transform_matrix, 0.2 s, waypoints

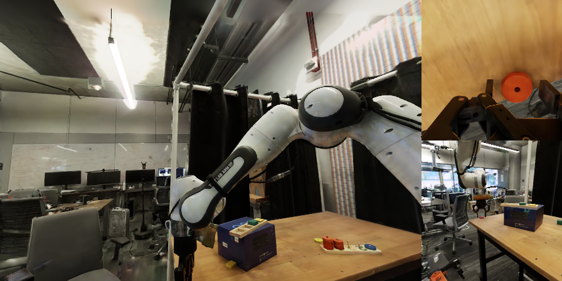R 518 360 15, -1 0 -100, -86 51 1, 53. Camera -57 508 389, 90 -40 15, -40 -92 -5
matrix: -0.509 -0.861 -0.009 0.518 -0.861 0.509 -0.003 0.360 0.007 0.006 -1.000 0.015; gripper: 0.053

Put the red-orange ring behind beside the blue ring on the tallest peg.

matrix: -0.511 -0.860 -0.004 0.518 -0.860 0.511 0.000 0.359 0.002 0.003 -1.000 0.014
